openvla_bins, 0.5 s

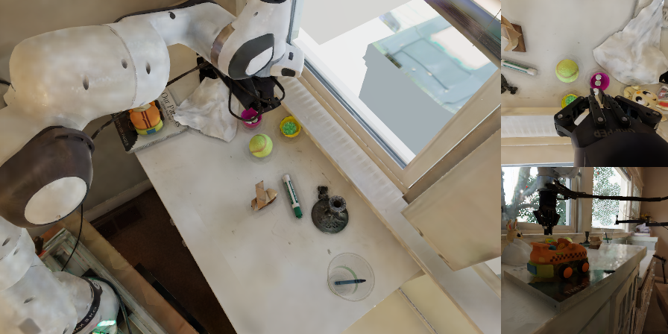R 25 -158 897, -2 44 90, -58 -74 35, 17. Camera 811, 1 -46 -89

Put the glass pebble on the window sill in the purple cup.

116 130 140 127 127 128 0
